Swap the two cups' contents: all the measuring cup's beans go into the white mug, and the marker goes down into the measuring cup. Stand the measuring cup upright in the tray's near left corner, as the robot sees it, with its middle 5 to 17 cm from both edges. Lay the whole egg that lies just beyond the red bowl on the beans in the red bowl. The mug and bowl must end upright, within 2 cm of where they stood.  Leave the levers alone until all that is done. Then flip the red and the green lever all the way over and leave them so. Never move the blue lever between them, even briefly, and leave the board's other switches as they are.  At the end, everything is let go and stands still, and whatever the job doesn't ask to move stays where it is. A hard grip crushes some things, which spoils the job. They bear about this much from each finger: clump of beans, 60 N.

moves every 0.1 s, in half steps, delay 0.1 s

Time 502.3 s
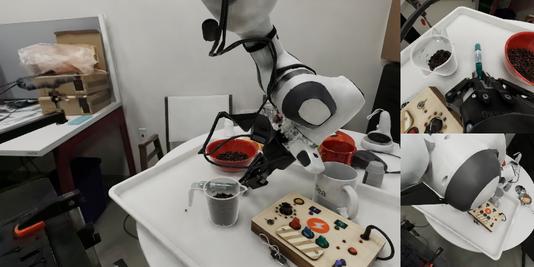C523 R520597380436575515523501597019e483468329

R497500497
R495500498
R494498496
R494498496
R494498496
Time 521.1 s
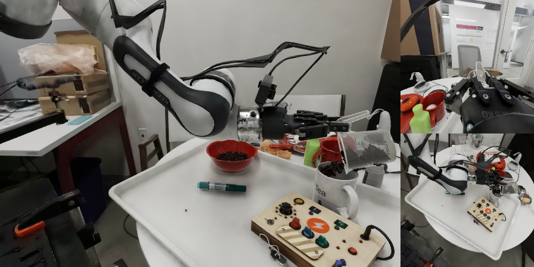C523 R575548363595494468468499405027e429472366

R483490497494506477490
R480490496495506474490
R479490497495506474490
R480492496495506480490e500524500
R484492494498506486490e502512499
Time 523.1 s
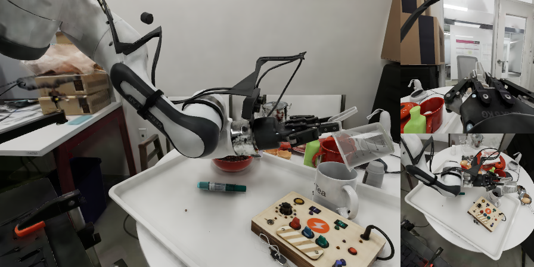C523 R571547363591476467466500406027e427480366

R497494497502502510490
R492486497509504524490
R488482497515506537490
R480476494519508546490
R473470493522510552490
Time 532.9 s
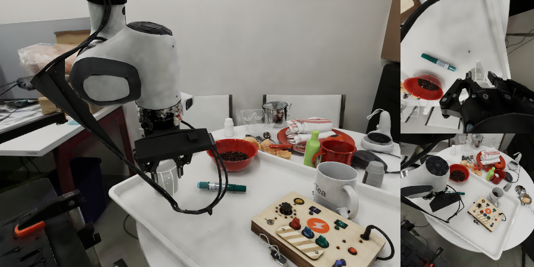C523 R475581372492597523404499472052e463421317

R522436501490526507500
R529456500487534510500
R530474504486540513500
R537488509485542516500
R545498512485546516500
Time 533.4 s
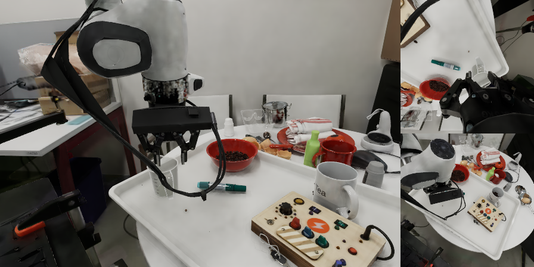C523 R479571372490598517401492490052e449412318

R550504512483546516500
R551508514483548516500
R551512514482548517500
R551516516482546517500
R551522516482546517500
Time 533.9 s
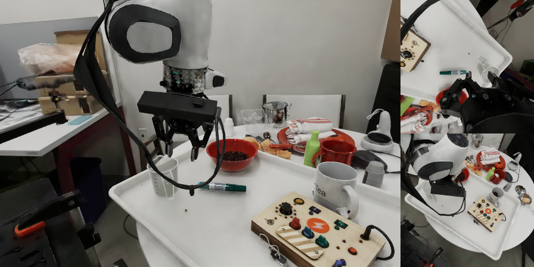C523 R486568373484598511404482522052e446411321

R551528516482546517500
R553532515481546515500
R553534515481546515500
R553538515481546515500
R551538516480546518500
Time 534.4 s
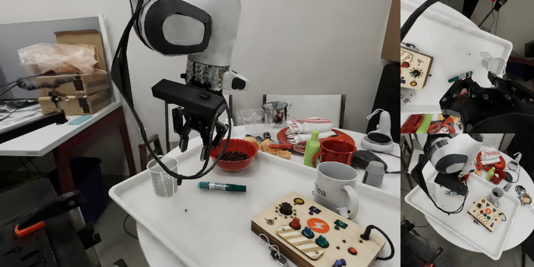C523 R493568374476597506418477552052e448415325

R551542516480546518500
R551544516480546518500
R552546518482546517496
R550548519482546517500
R549550520482548517500
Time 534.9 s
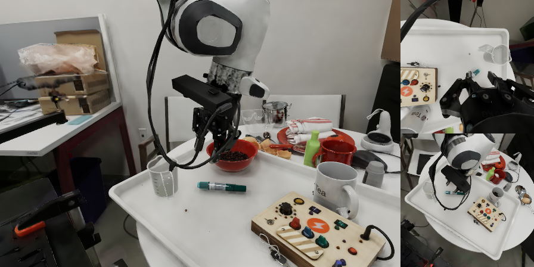C523 R500570375468595503441477577050e453421329

R547552520484548518500
R548552522484548518500
R547554520485550520500
R549554521487550519500
R549556520487550519500
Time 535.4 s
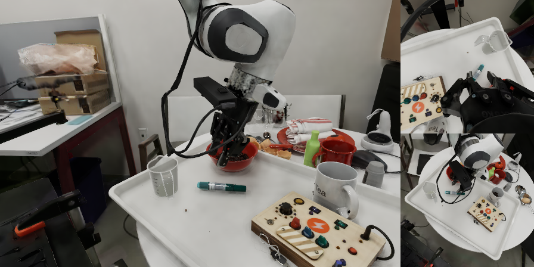C523 R506574376460591502469484594048e459429333

R549556520487550519500
R545556521487548519500
R535550519491534515500
R532548518493530514500
R528546518495530513500
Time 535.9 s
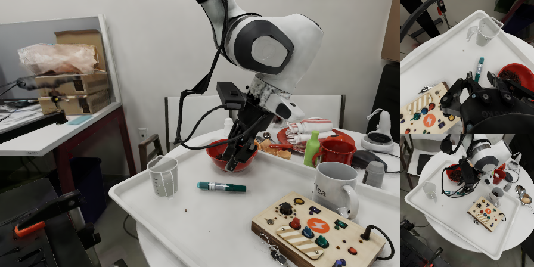C523 R512578377453588505497493600048e465438335

R528544518495528513500
R525542515497524512500
R525540515498524510500
R523540516498524510500
R522540514497524512500
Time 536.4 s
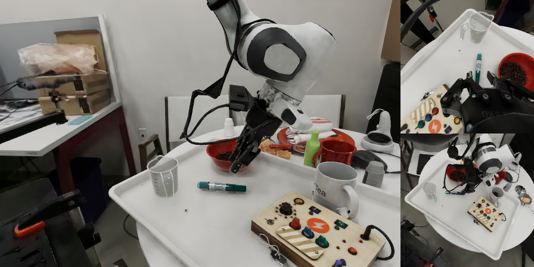C523 R516580379450586508513499599048e468443336

R519538513499520512500
R516536510502514508500
R511534510502508505500
R507532510504504505500
R505530511504504505500
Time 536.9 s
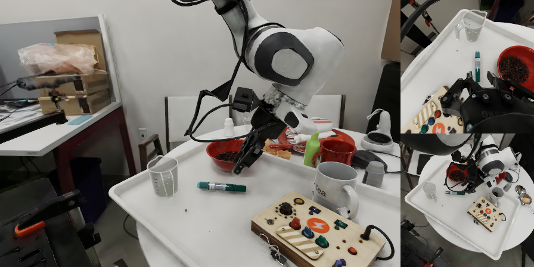C523 R518581379448585509521502598048e470446336

R504528509504504505500
R505528506504502505500
R505520502
R503512503
R502502504
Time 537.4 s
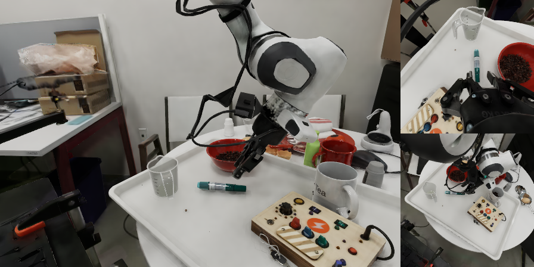C523 R518585380446584511524502597048e471450337

R500496504
R497492503
R496494502
R497496499
R497496497
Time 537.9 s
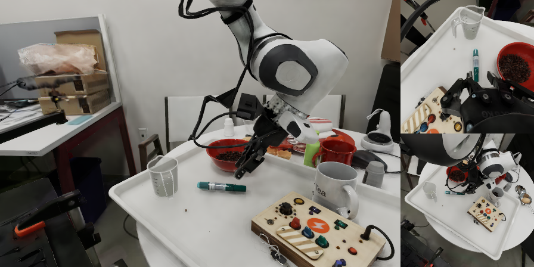C523 R519586381446583512523501597048e472451337

R498496496
R497496497
R497496497
R497496497
R497496497
R496518495
R497542493500502500500
R497562493
R502580495
R507576497
R512564503
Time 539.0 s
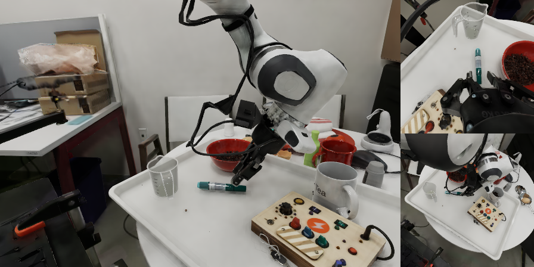C523 R517591379445582512523501597048e473453336

R517546508499502494500
R520530511501502493500
R520522511501502493500
R518520510
R517520508
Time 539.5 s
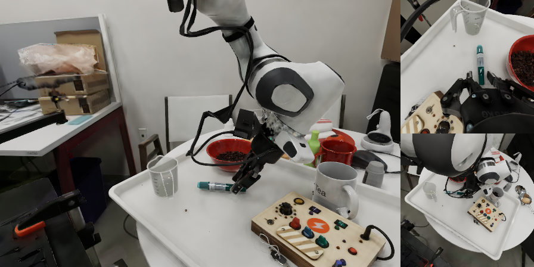C523 R516595379445583513524501597048e474456337

R515520509
R511518506500500496460
R509516505499500498460
R505510502500500500460
R503506501500500500464
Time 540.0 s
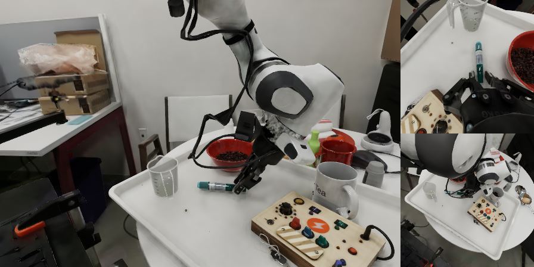C523 R518597380447584513524500597031e474458337

R502500499500500500473
R501498497498500501479
R499498498498500501479
R499498498498500501479
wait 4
R498488496
R498480496
R495448498497502493490
R488418499493502484490
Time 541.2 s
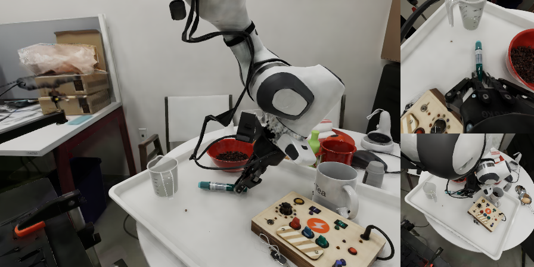C523 R519597380447584513524500597021e473457338

R475396498487506471490
R461382496482508460490
R445380490479508455490
R437380483478508451490
R436386475480508452490
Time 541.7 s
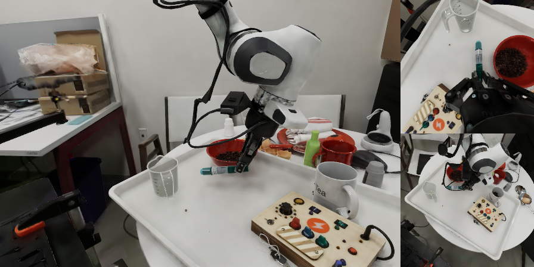C523 R520583383466594508528502596021e462442341

R438390469481508454490
R438400467483508457490
R443408467483508459490
R442420469487508462490
R442428474489506466490
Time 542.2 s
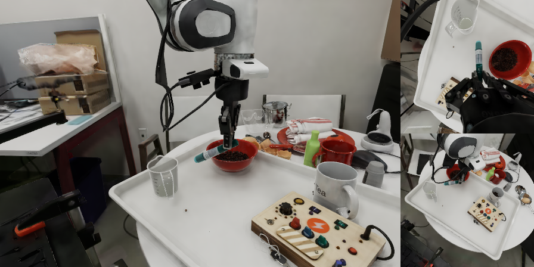C523 R514566383495600497534505594021e440424341

R441438477490506469490
R442446478491504471490
R443452480492504473490
R441458481493504475490
R440464484494502477490
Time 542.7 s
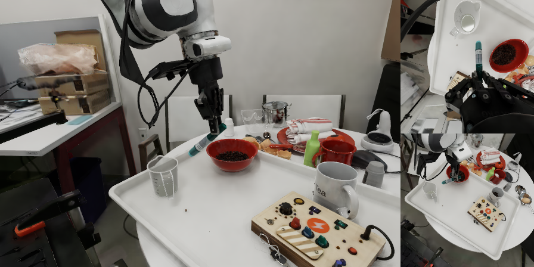C523 R507556382515598488540505592021e424417339

R439468486494502478490
R439472486495502480490
R437476487495502480490
R436480485495502480490
R434484486494502478490
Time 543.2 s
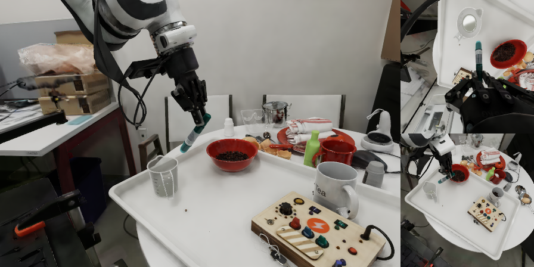C523 R499550382530594482543504590021e410415337

R433486484492502477490
R433488484491502476490
R428494482487502471490
R423500480486504469490
R436530481486502474490
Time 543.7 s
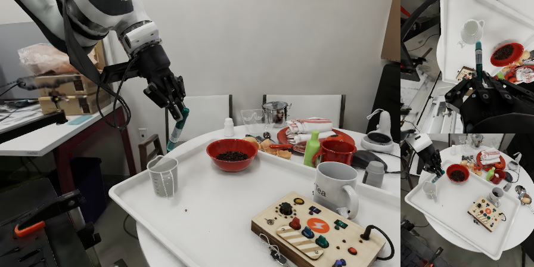C523 R486547383543588478546500589021e394416335

R452558482488502479490
R476582480492500486490
R490588483495502494490
R500570491
R501562497
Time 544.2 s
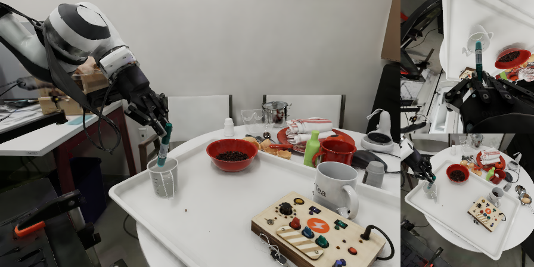C523 R478557382552580472547500588021e382425339

R499554503
R493552503
R491546504
R490542502
R490536502
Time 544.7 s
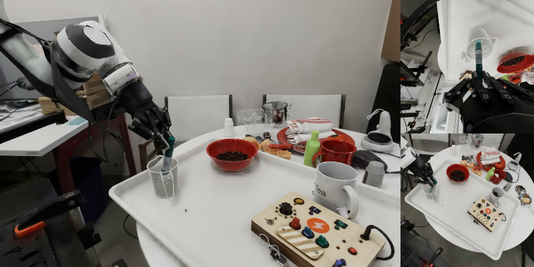C523 R479565382553580471548500588021e382432345

R492532502
R491532500
R491530500
R491530500
R491524500
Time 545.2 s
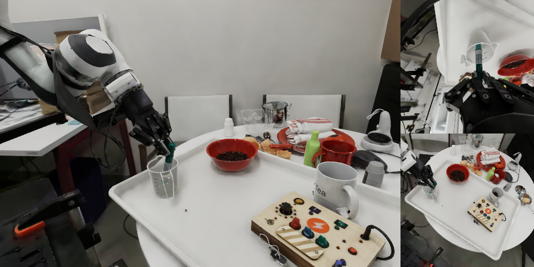C523 R478569382553580471548500588021e382434347

R493520499
R493514499
R493512499
R491512500
R490512498
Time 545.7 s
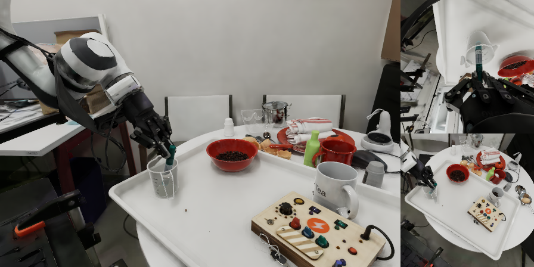C523 R478570382553580471548500588021e382436348

R492510497
R494504496
R495500498
R495498498
R494498496
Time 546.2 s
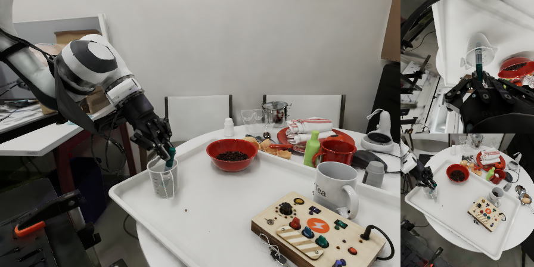C523 R478572382552581472548499588021e383436349

R494498496
R494498496
R496498495
R498498496
hold
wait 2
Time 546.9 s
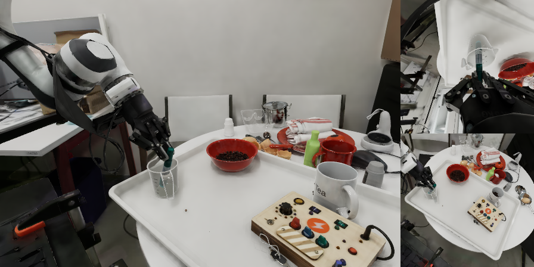C523 R477572382551581472547500588021e383435348

hold
hold
R503500501499498498520
R503500501499498498520
R502500499499500498520
R502500499499500498514
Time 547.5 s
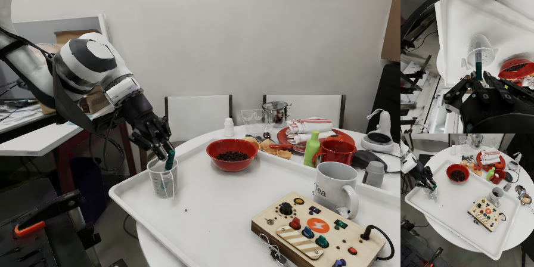C523 R477572382551581472547500588032e383435348

R502500499499500498505
hold
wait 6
R496488502
R490478507
R482450519498496501500
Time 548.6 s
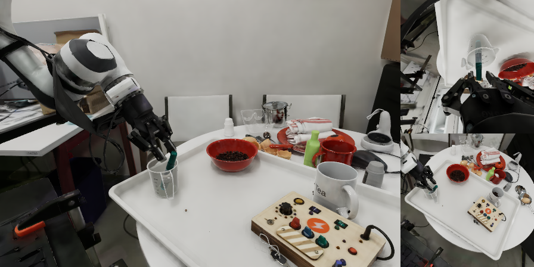C523 R477571382552581473547500588041e383435348

R475424527496492502500
R494430540492476506500
R513444551489464509500
R538468553486456513505
R555484558486450513505
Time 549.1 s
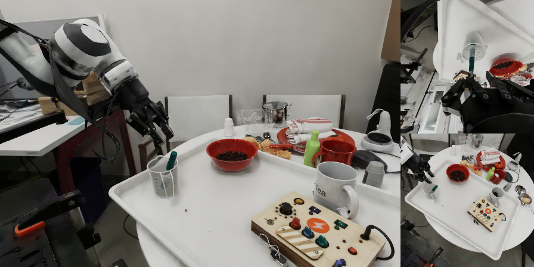C523 R477562389555580477535503594042e381431344

R567494564489448514506
R567502568489446514500
R563508570489446514500
R560510574489446514500
R558512574489444514505
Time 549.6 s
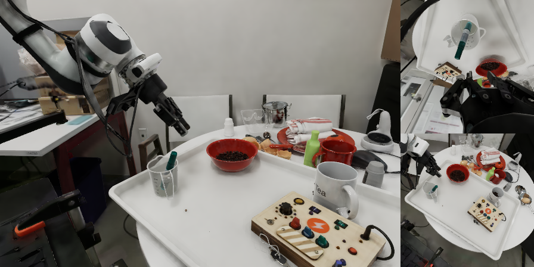C523 R490562398557582489502512599048e392431349

R559512576489444514505
R559512576489444514506
R559514576489444514500
R559512576488444512500
R561512575488444512500
